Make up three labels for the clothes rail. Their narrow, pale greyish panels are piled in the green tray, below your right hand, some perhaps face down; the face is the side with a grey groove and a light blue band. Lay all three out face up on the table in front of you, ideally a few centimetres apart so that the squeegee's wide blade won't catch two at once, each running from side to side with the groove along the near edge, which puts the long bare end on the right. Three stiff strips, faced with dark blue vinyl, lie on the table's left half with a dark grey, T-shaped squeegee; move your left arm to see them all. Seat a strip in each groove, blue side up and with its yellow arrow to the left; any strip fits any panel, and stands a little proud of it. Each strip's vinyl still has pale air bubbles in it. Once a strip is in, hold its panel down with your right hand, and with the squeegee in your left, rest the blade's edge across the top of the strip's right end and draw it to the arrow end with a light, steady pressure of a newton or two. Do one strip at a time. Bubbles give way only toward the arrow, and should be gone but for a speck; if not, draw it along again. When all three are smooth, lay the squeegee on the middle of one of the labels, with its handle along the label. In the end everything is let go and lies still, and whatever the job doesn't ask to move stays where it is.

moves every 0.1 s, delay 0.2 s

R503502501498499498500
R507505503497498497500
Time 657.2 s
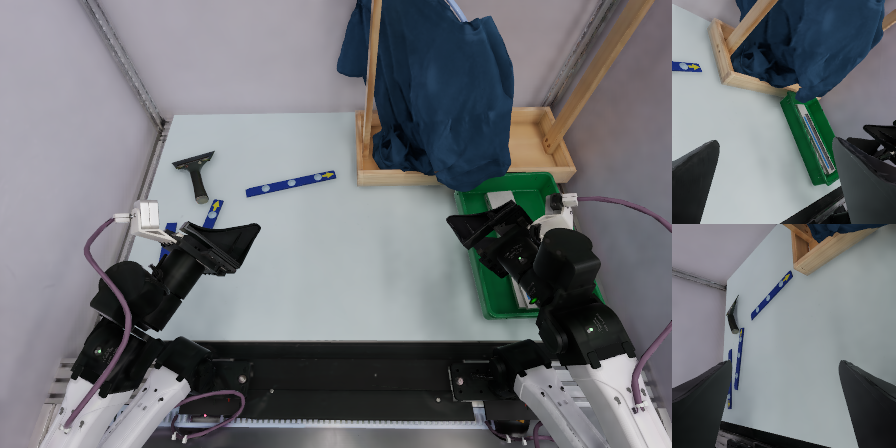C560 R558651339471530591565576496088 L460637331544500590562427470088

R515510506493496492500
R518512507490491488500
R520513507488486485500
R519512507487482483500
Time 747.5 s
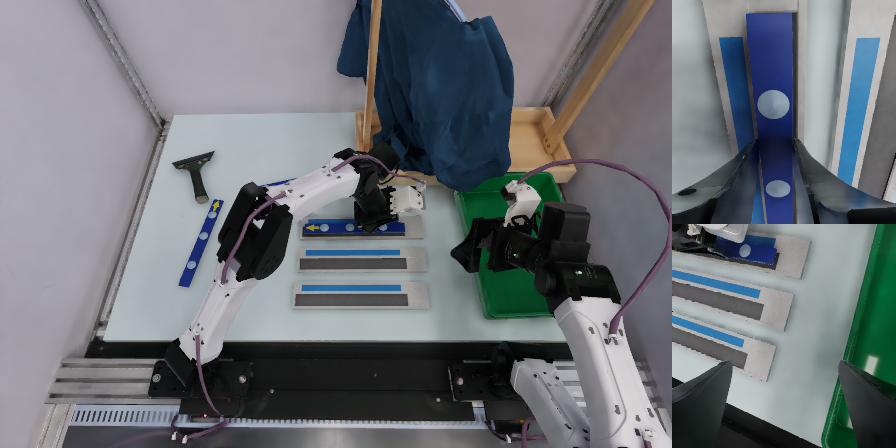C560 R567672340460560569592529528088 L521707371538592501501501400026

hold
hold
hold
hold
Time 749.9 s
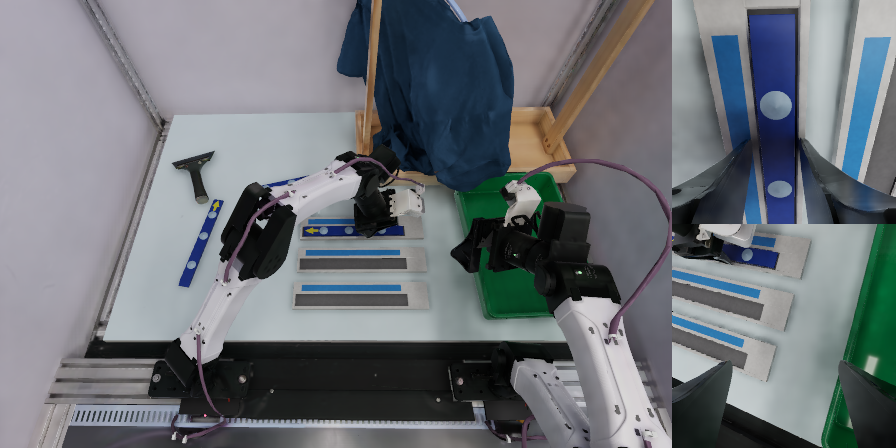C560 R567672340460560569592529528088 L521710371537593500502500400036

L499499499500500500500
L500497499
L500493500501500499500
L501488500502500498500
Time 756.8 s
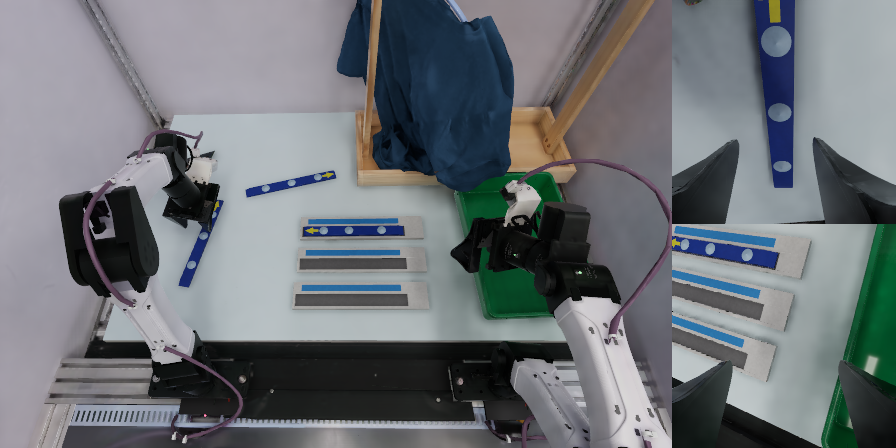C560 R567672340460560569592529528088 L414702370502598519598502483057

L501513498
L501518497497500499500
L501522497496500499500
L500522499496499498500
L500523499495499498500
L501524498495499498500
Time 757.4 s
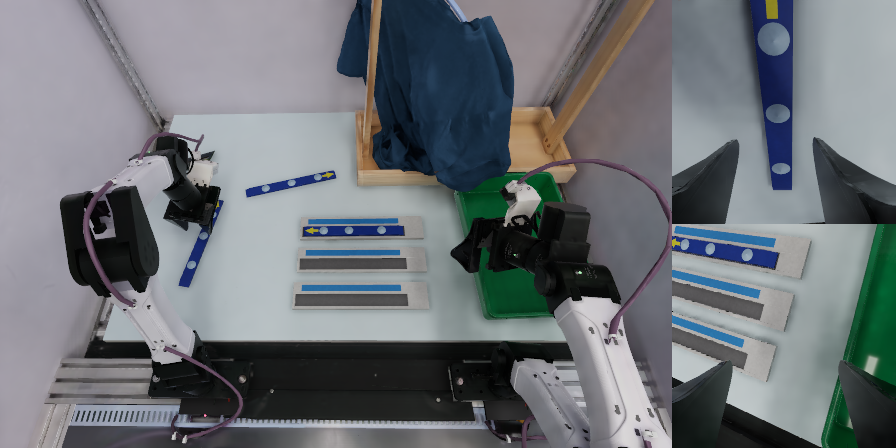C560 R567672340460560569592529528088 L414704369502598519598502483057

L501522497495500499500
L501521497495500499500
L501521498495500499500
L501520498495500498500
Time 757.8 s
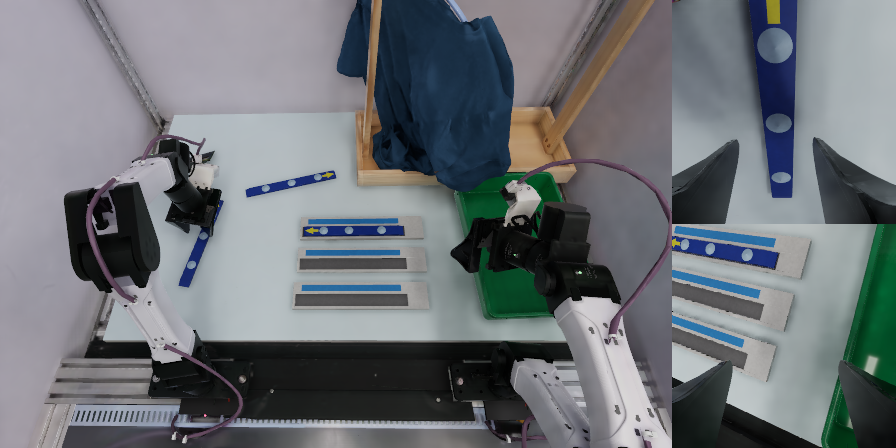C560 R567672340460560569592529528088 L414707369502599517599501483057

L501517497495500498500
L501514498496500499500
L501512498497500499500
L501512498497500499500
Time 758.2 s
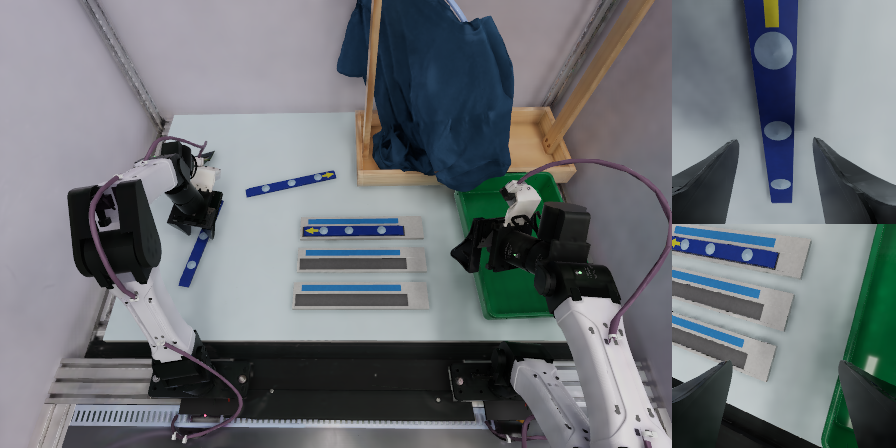C560 R567672340460560569592529528088 L414709369502599515599500483057

L501511498497500499500
L501510498497500499500
L501507498
L500503500
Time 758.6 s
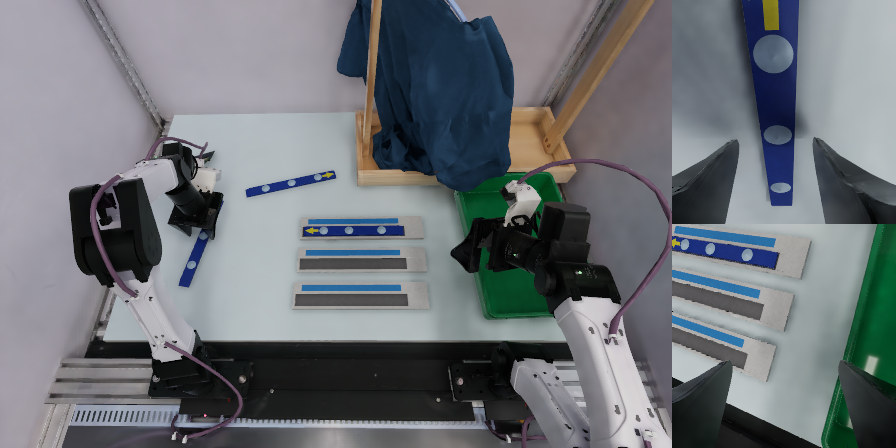C560 R567672340460560569592529528088 L414711369502599514599500483057

hold
hold
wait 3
L501499501500500500460
L501499501500500500460
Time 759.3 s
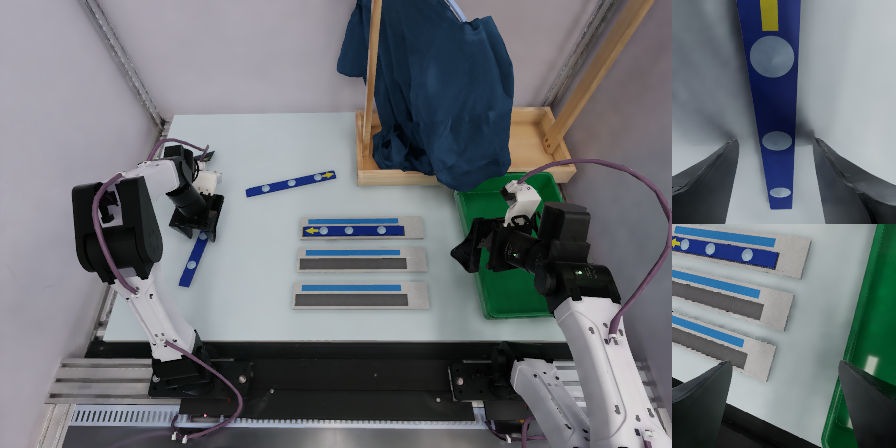C560 R567672340460560569592529528088 L414713368503599512599499484057

L501499501500500500460
L501499501500500500475
L500499501500500500475
L500499501500500500475
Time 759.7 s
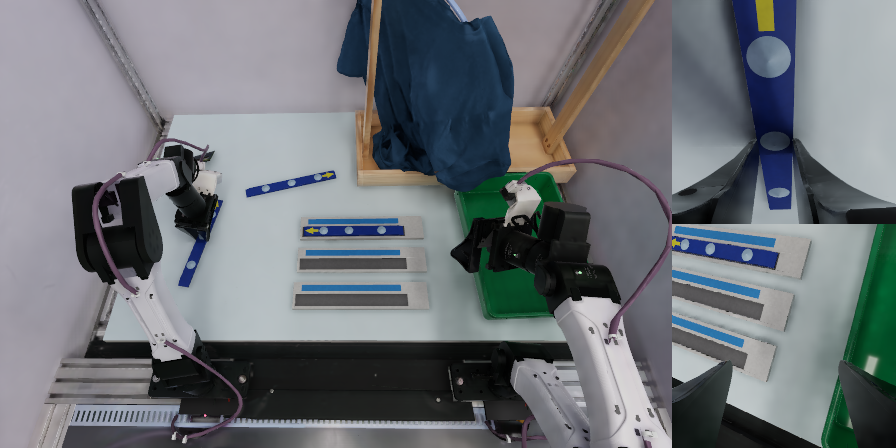C560 R567672340460560569592529528088 L414713368503599512599499484025

L500496502501500500490
L500493502502500500490
L500484505505500501490
L499476507507500501490
L499467509510500502490
L499458511513500502490
L498452510511492502490
L498450508508484501490
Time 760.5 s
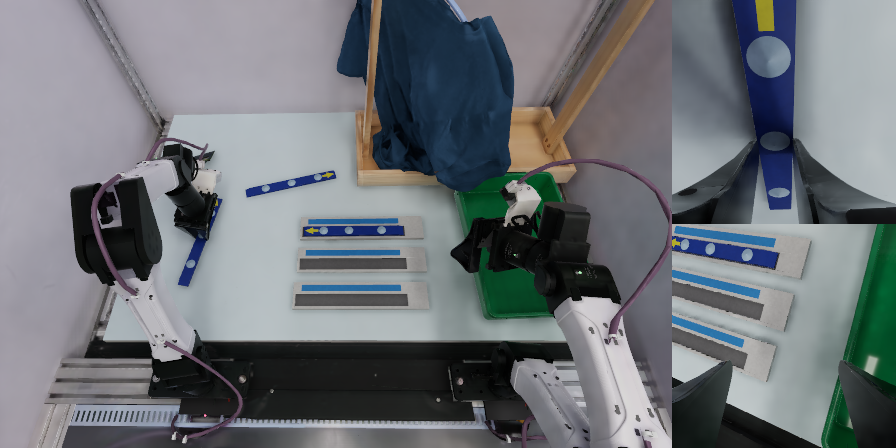C560 R567672340460560569592529528088 L414709369502599516599501484025

L503454500503477500490
L507458492500472500490
L517463478499470500490
L524465469498469500490
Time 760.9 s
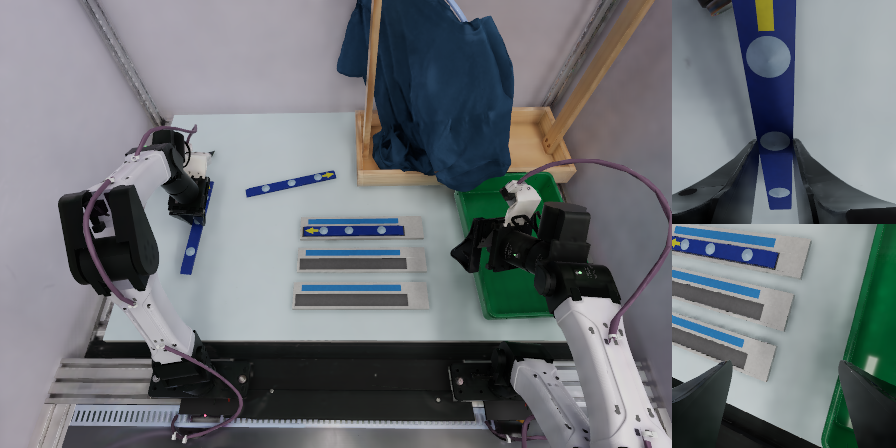C560 R567672340460560569592529528088 L414700372501598522600500497025

L521472475500477501490
L522482471499477501490
L521493467497474501490
L520506466495471501490
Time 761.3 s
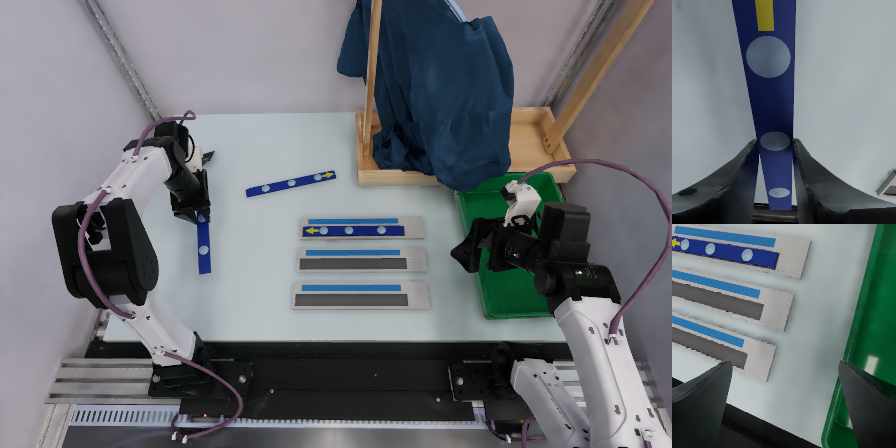C560 R567672340460560569592529528088 L421691368497597522597498524025

L520511470496470500490
L516516477497468501490
L513520481498467501490
L513522485500467502490
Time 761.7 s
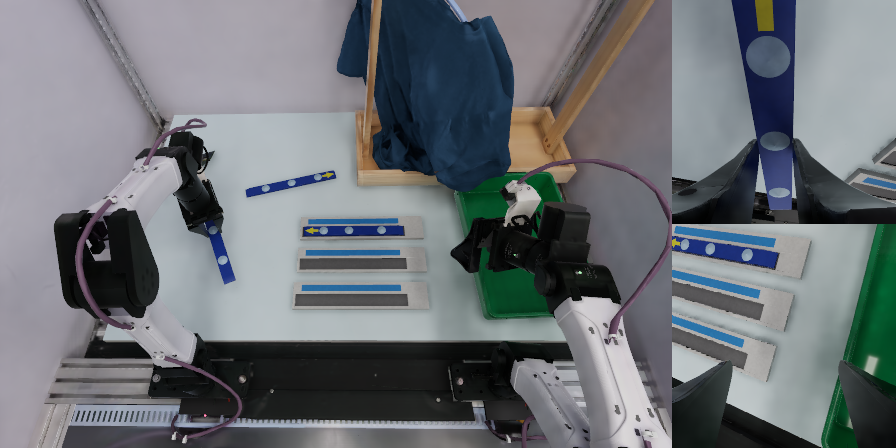C560 R567672340460560569592529528088 L428695359494599513588498548025

L513523489502468502490
L507515494503476503490
L506513496503478503490
L504511497503480503490
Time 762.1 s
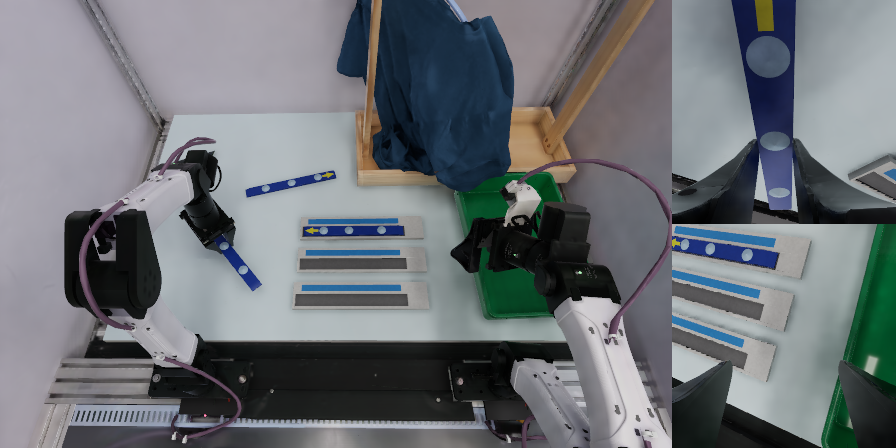C560 R567672340460560569592529528088 L433703354492599507571501571025

L505514494502481503490
L503511493501486503490
L501510495501489503490
L499509497501492504490
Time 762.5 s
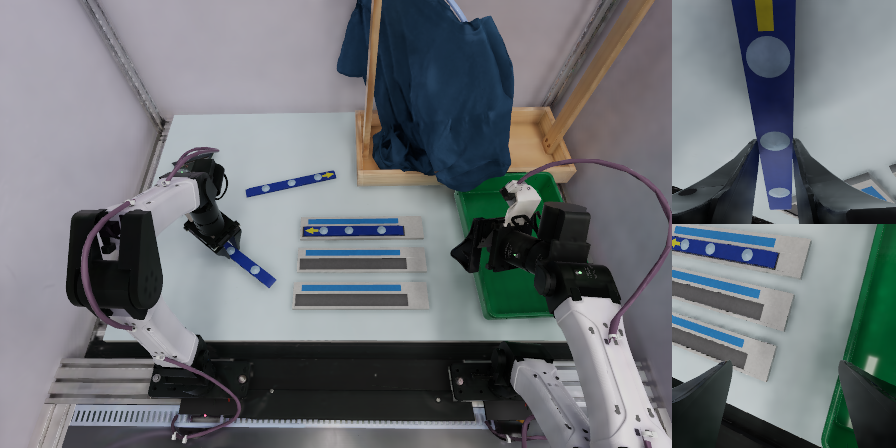C560 R567672340460560569592529528088 L435706353491599506557500582025

L499511496500494504490
L499512494500495504490
L499513493499496504490
L498513493499497504490
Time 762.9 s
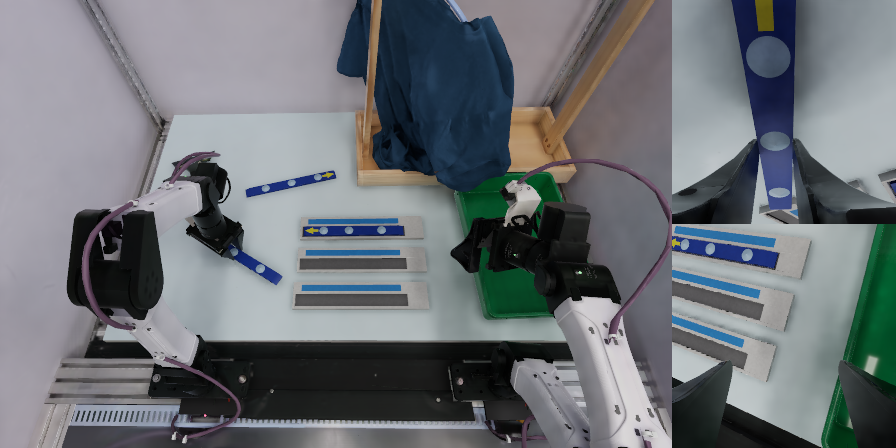C560 R567672340460560569592529528088 L436708354491599507551498586025

L497512494499498504490
L496510495499500504490
L496507495499500504490
L496505494499501504490
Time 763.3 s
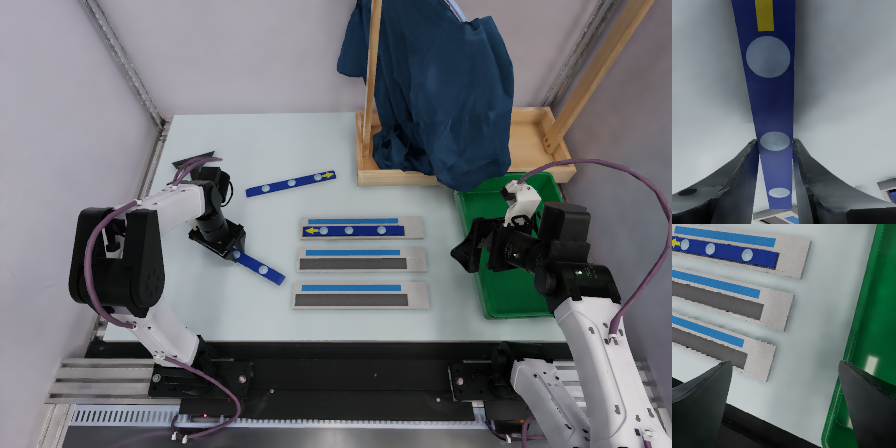C560 R567672340460560569592529528088 L437710353491599507549498587025

L496504494499501504490
L496504493499501504490
L496504493498501504490
L496504494498501504490
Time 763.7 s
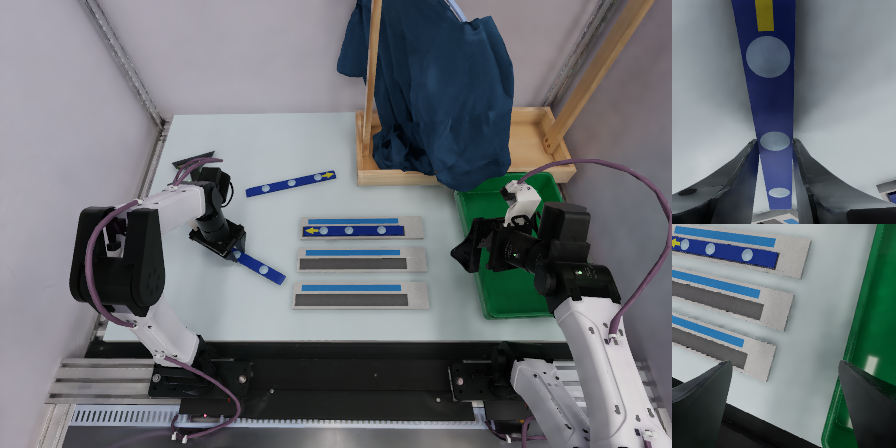C560 R567672340460560569592529528088 L437710354491599507548498588025

L497502497499500503490
L498501497
L499501498
hold
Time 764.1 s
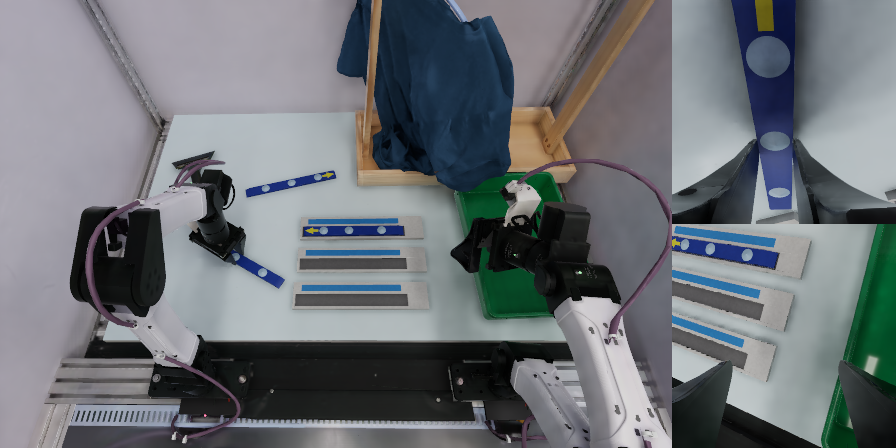C560 R567672340460560569592529528088 L436711352488599506549500587025

hold
L500500500500500500532
L500500500500500500532
L500500500500500500531
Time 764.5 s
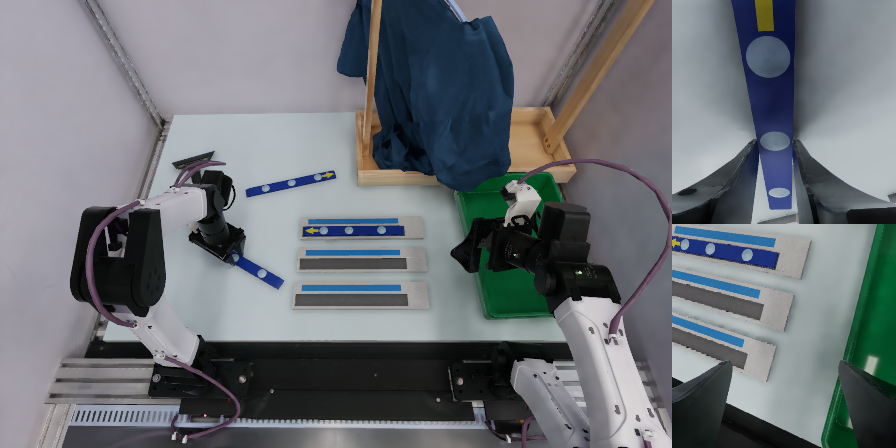C560 R567672340460560569592529528088 L436712352487599506549501587026

L500499500
L500499500
L500500500
hold
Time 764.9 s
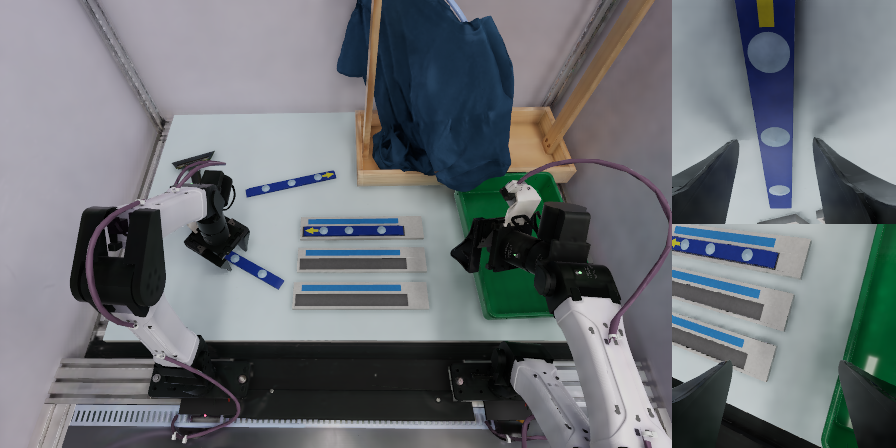C560 R567672340460560569592529528088 L436712352487599506549501587057

L500498500
L501497501501500499500
L501493502503500499500
L501489503504500499500
L501485505506500499500
L502481507508500499500
L506477504505500497500
L509476501502500495500
L514476495495500491500
L520474494491501488500
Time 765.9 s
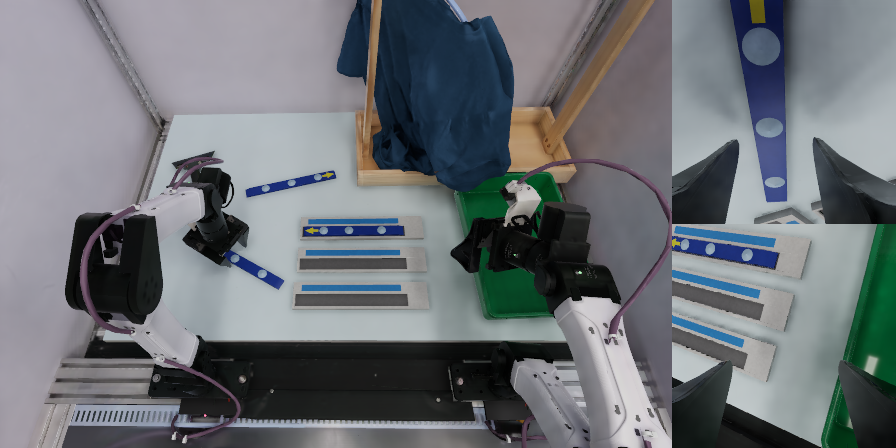C560 R567672340460560569592529528088 L436708353488599510549498587057

L521475495491501488500
L519481493491500489500
L514491490491515492500
L510494492493529494500
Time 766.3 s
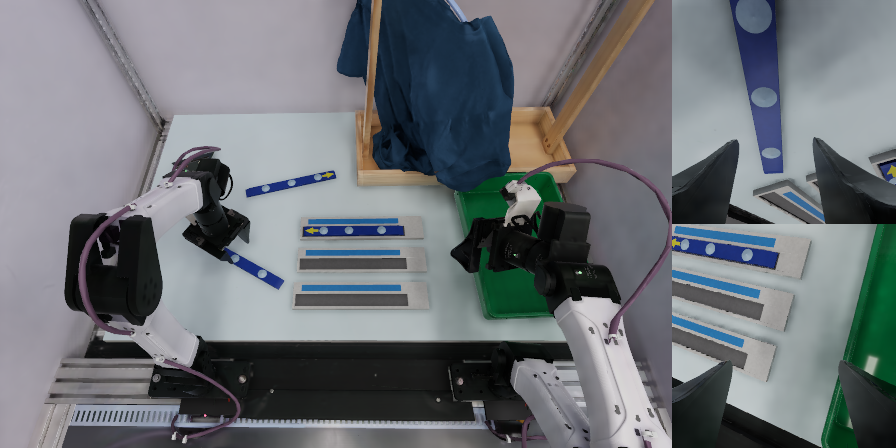C560 R567672340460560569592529528088 L439702353494600506549498587057

L507495496495550496500
L506494499497566496500
L505494500498576496500
L503495500498581496500
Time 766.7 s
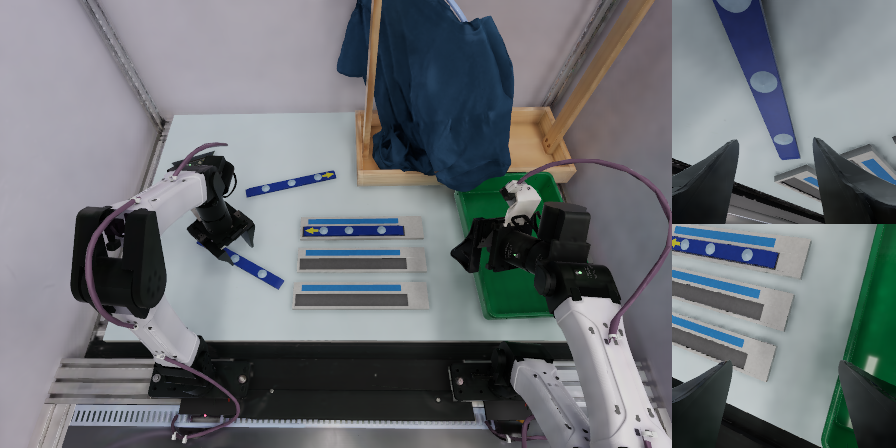C560 R567672340460560569592529528088 L442702351497600500569502573057

L501495500498584497500
L500495501499585497500
L500495503499585497500
L500495504499585497500
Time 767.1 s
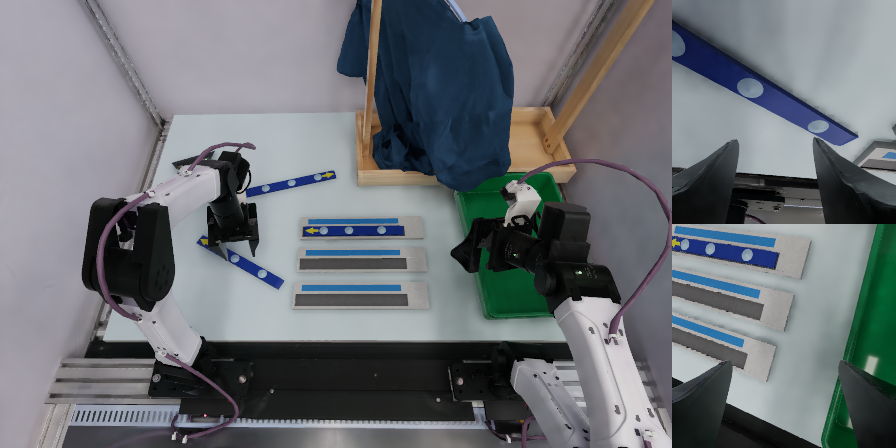C560 R567672340460560569592529528088 L443702350497600499600503500057

L500495504499585497500
L500496504498586497500
L499496502498586497500
L499494502499586496500
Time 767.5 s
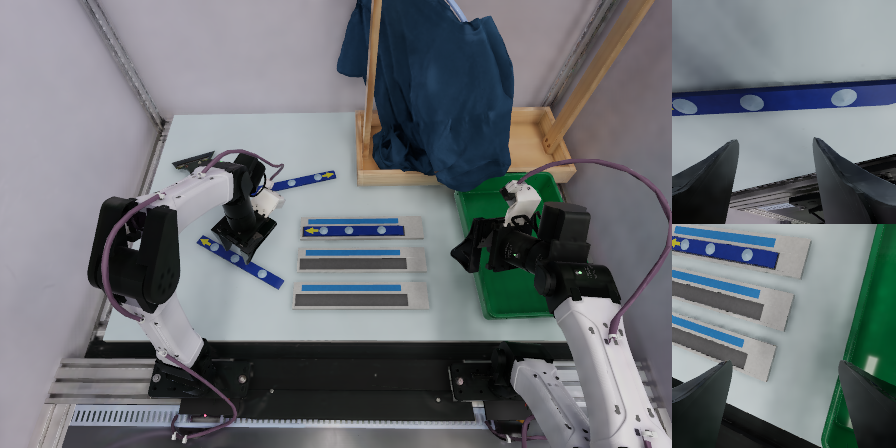C560 R567672340460560569592529528088 L443702350496600499578502437057

L500493503500586496500
L503492504500586495500
L505494505500575496500
L506495505500563496500
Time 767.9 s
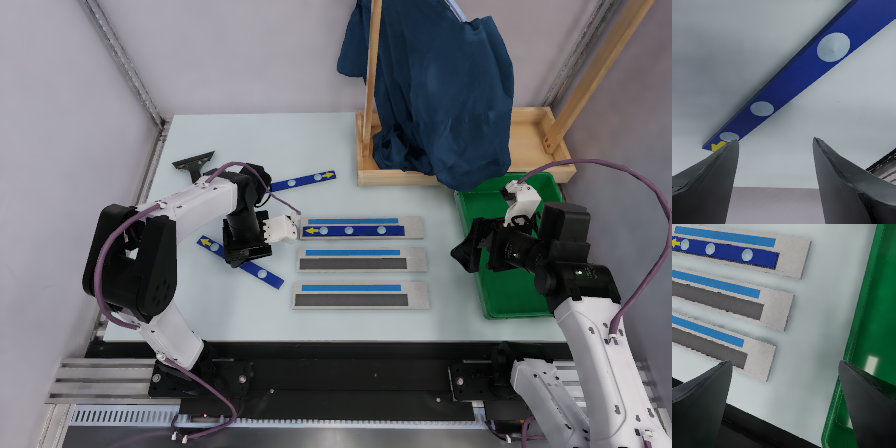C560 R567672340460560569592529528088 L441702349495600497512498401057

L507496503500542494500
L508497501500526492500
L511497499498515487500
L515498496496508482500
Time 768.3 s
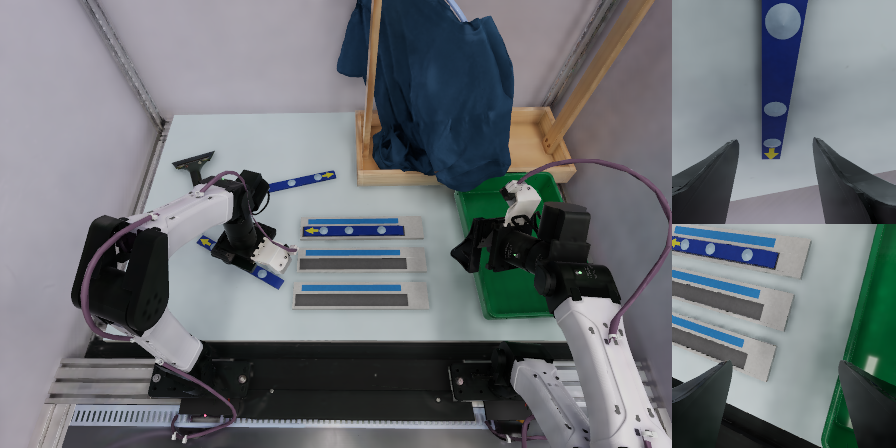C560 R567672340460560569592529528088 L441701349495600497459496409057

L517498493495505477500
L518497493495503476500
L519496493495503477500
L520496491495503478500
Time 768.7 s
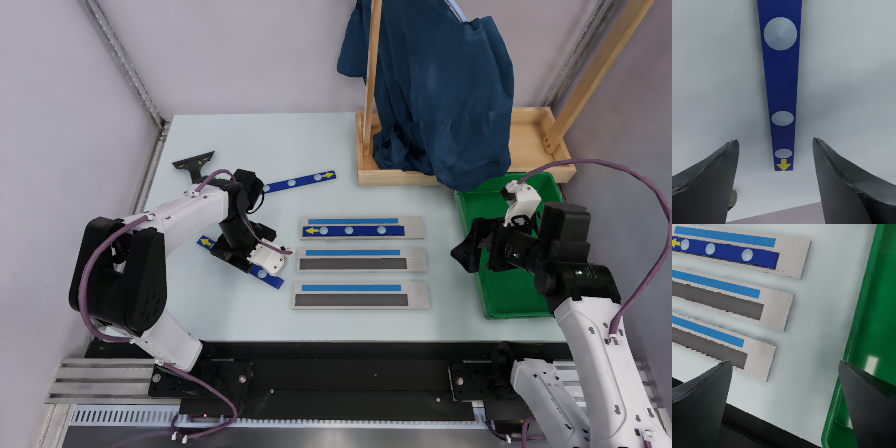C560 R567672340460560569592529528088 L443702349508600494452499412057

L520495490495503478500
L517495490495503480500
L515495490495503482500
L514496490495502484500
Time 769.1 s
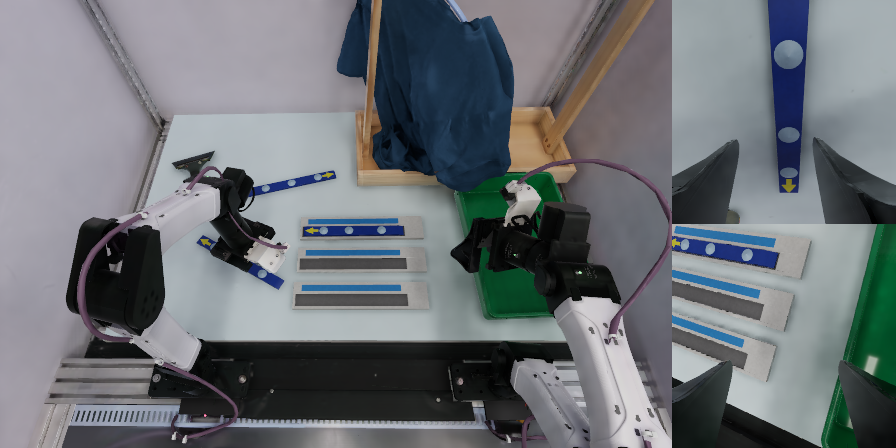C560 R567672340460560569592529528088 L446702349522597491452503413057

L513496491496502487500
L511496492497502489500
L509496493497502491500
L508497493497501492500
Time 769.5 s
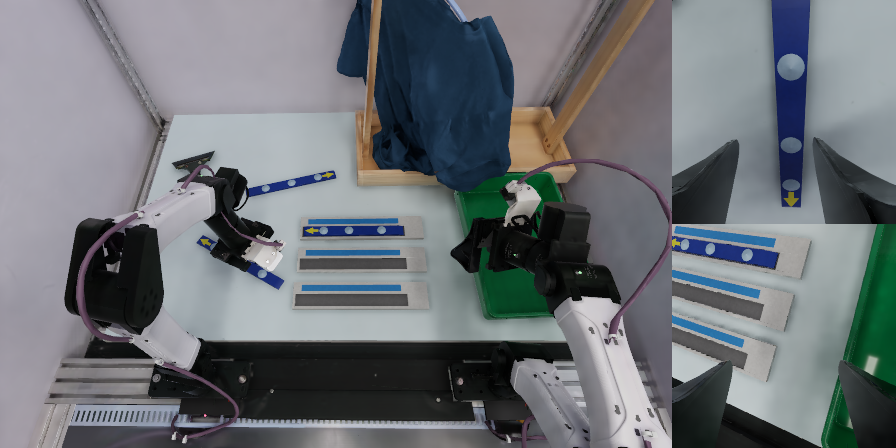C560 R567672340460560569592529528088 L447702348529595490451505413057

L507497493497501493500
L506497493497501493500
L506497494498501494500
L505498495498501495500
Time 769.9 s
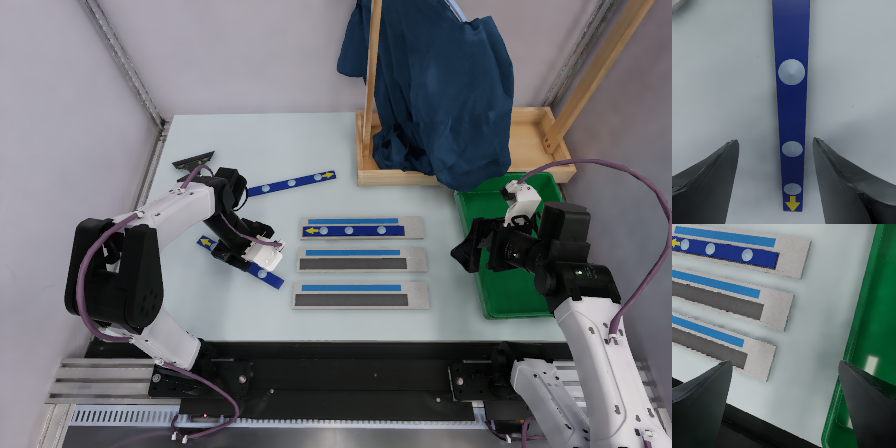C560 R567672340460560569592529528088 L448702348531594489451506413057

L504498497499500497500
L502499498
hold
hold
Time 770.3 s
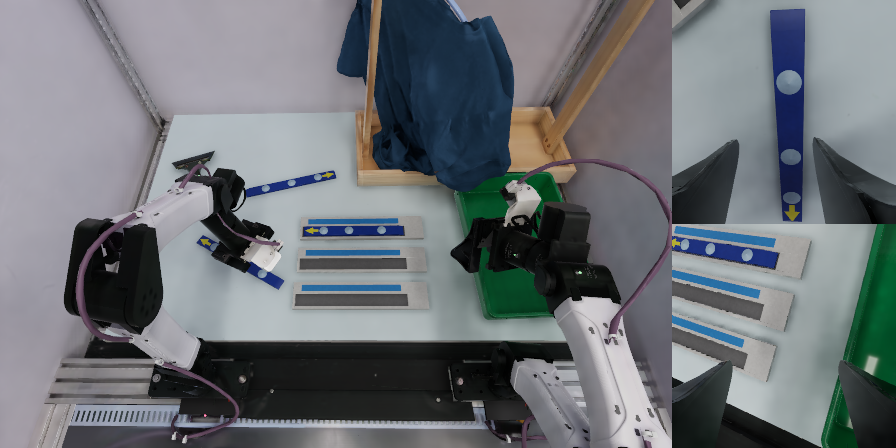C560 R567672340460560569592529528088 L449702346535592486450506413057

hold
L499499502
L499499502
L499499502
L499499502
L499499502
L499499501
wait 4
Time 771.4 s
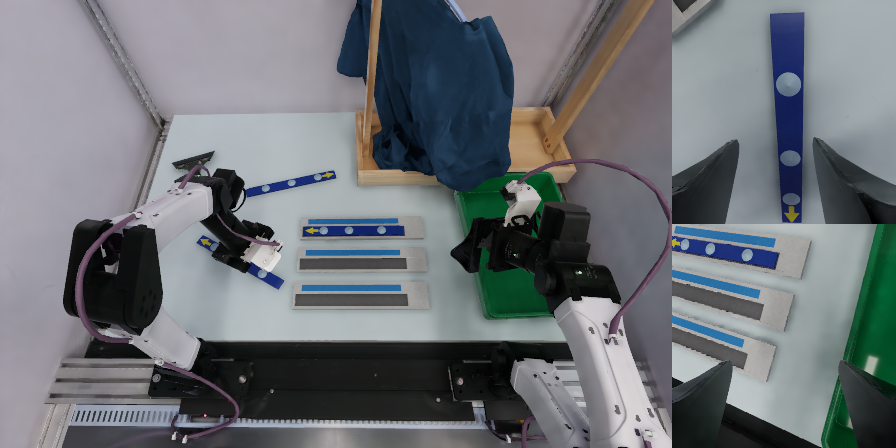C560 R567672340460560569592529528088 L450701346536592486450507413057

hold
L498506499
L498512498498500502500
L498518497497499502500
L498520498497499503500
L498521498497499503500
L498521498496499503500
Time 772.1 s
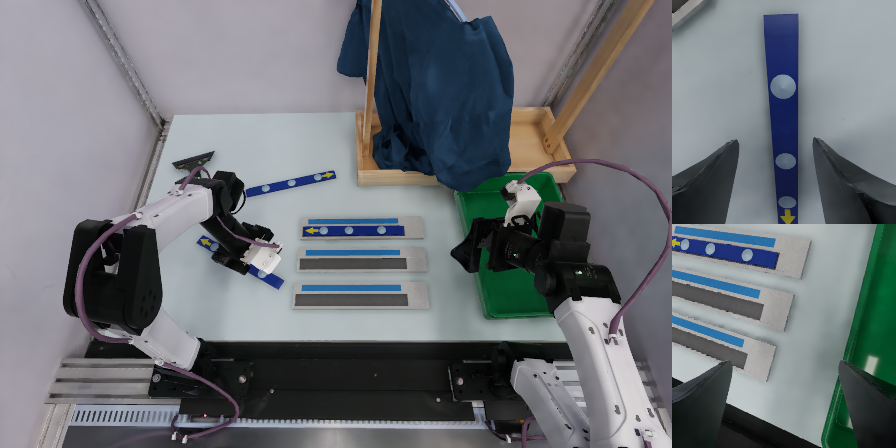C560 R567672340460560569592529528088 L449703345536592486451505413057

L499519499497499502500
L500517499497500502500
L500517499497500502500
L500517499496500503500
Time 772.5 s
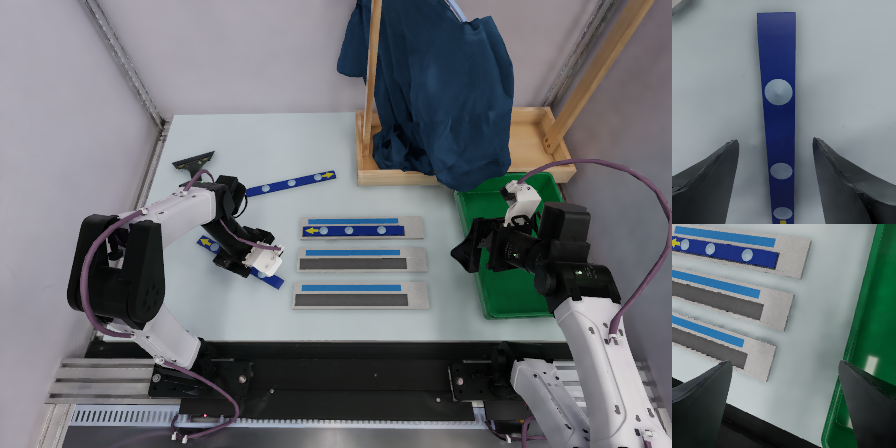C560 R567672340460560569592529528088 L449706345535592484452503413057

L499516499496500503500
L499514498497500502500
L499510499
L500508499
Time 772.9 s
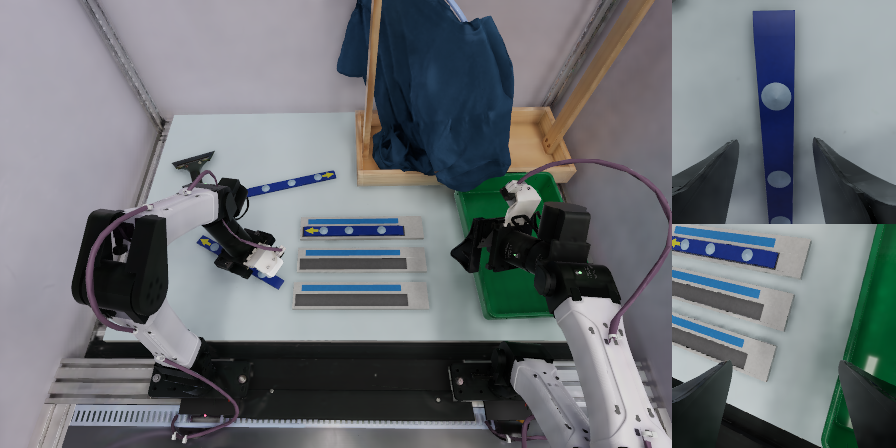C560 R567672340460560569592529528088 L449709344534592482452501412057

L501508499
L501507499
L500507498
L499505498
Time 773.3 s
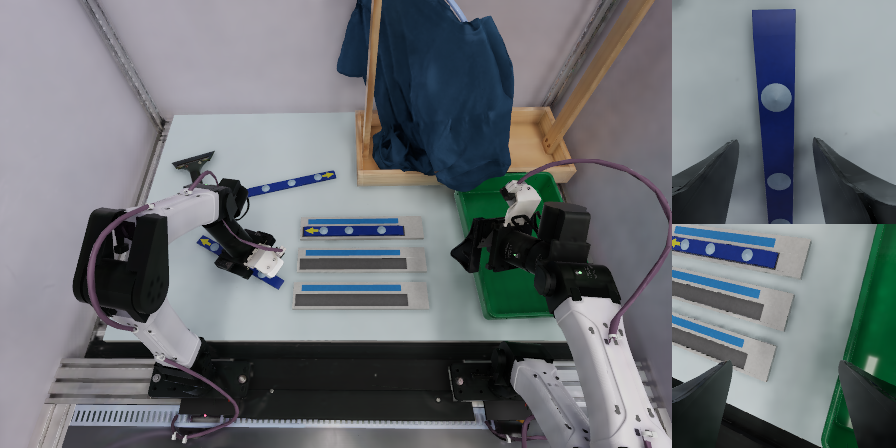C560 R567672340460560569592529528088 L449710345534593483452501412057

L499503499
hold
hold
hold
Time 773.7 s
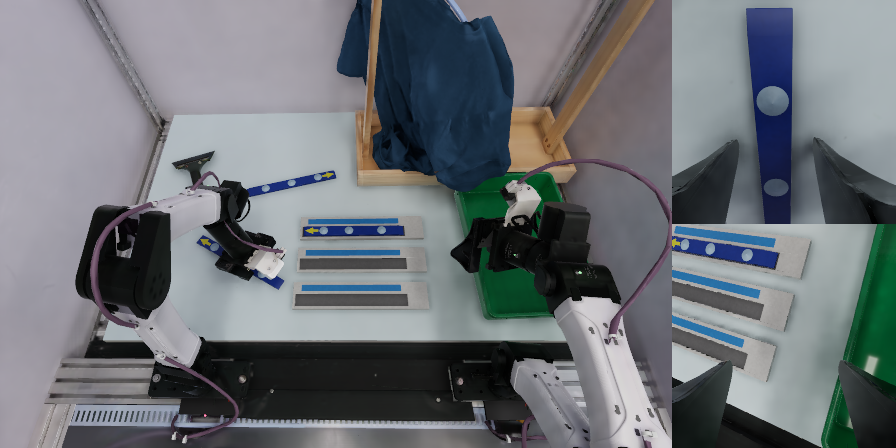C560 R567672340460560569592529528088 L448711344533593481452499412057

hold
L501499500500500500460
L501499500500500500460
L500499500500500500460
L500500500500500500475
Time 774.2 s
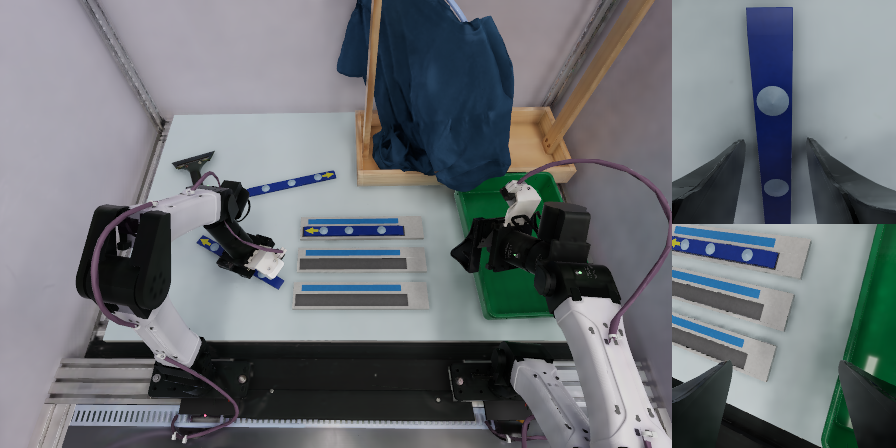C560 R567672340460560569592529528088 L448711344533593481452499412025

L501500500500500500475
L501500500500500500475
L501497501
L501494502502500499490
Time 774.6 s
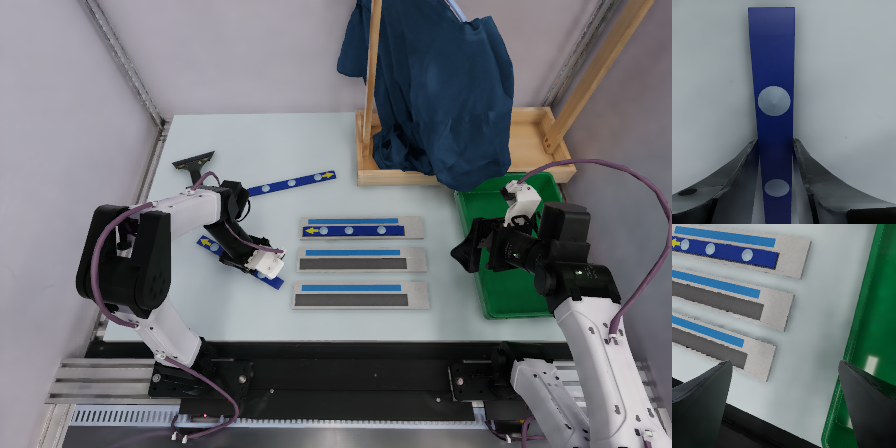C560 R567672340460560569592529528088 L448711344533593481453499412025

L502487505505500498490
L504480507508500497490
L508472509511500495490
L511466510514500494490
L524467506511497494490
L536470500506494495490
L534478498502494496490
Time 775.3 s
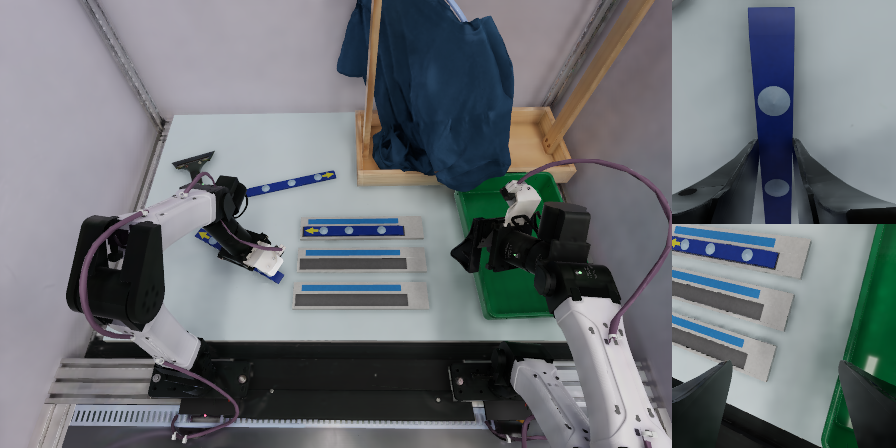C560 R567672340460560569592529528088 L449706346534593490453508412025

L538482499500491496490
L540482504501489496490
L547480507502487495490
L554482509502488495490
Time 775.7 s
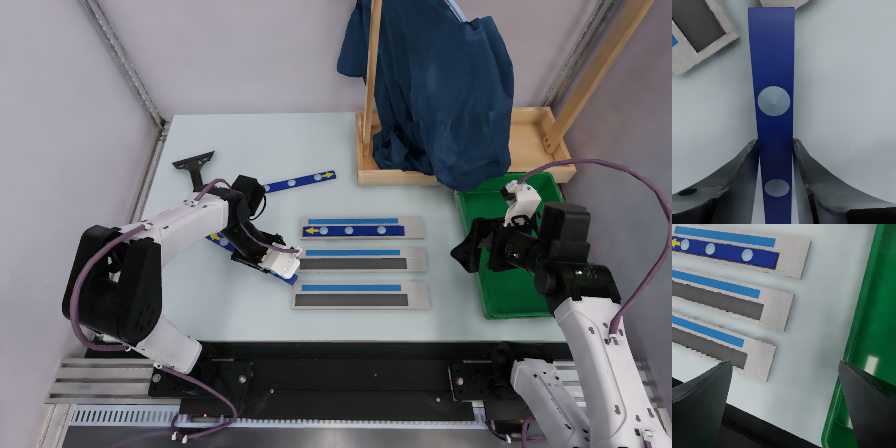C560 R567672340460560569592529528088 L458702343534594490455506411025

L553485512502486496490
L553489514501486496490
L553492514501485497490
L553492515501485497490
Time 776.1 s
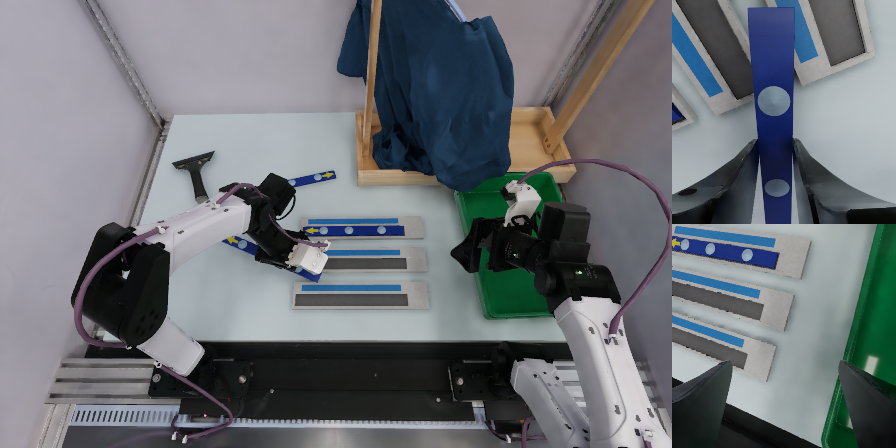C560 R567672340460560569592529528088 L473699342535593491463506407025

L553491515501485497490
L554491516502485497490
L554491516502486497490
L552491515502486496490
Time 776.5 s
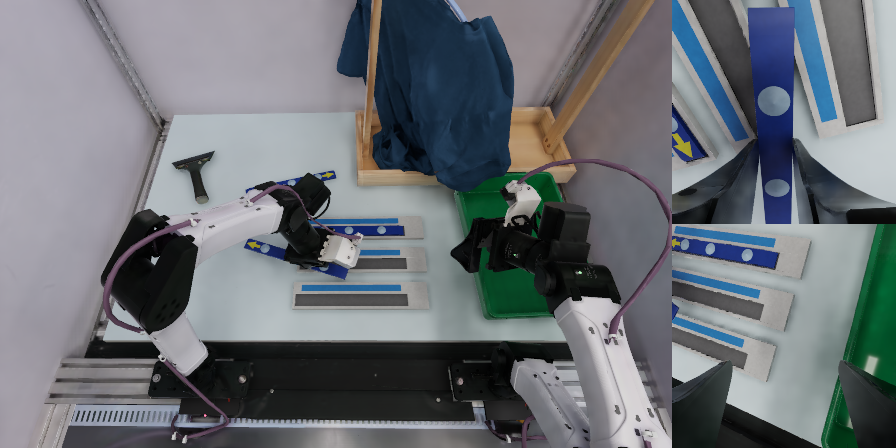C560 R567672340460560569592529528088 L489700343535593492474502404025

L553493515502486496490
L551494514501485496490
L545494513502487496490
L540495513502488496490
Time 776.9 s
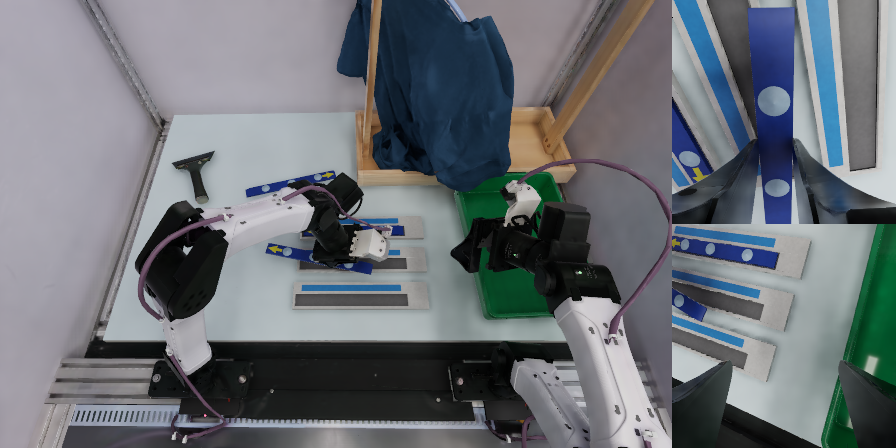C560 R567672340460560569592529528088 L501701344535593494483500401025

L534495512502489496490
L532495513502489496490
L529495512503491496490
L523493511503493495490
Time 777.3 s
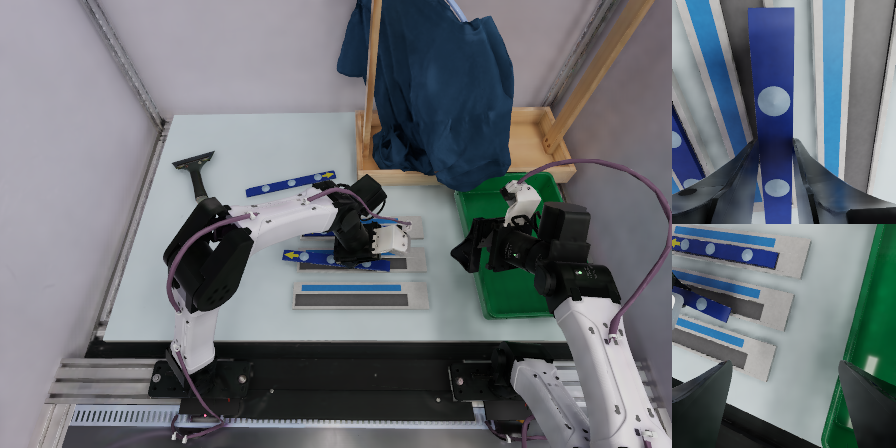C560 R567672340460560569592529528088 L511703345534594495494497400025

L520493511504495495490
L520493512504496495490
L521494513505497495490
L522496512505498494490
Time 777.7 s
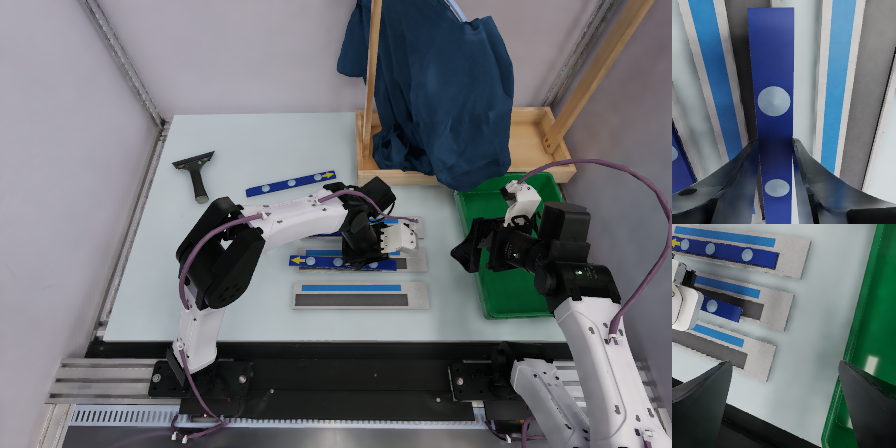C560 R567672340460560569592529528088 L514704345534594496499496400025

L520495511505498494490
L518495511505499494490
L516496512505499495490
L514495512505500495490
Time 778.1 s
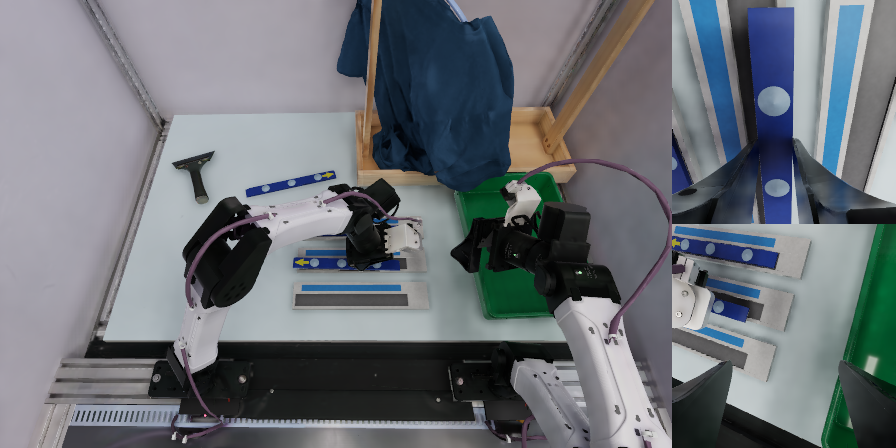C560 R567672340460560569592529528088 L516706345534594496502496400025

L514493511505500495490
L514491511505500494490
L514490511505500494490
L513490511505500495490
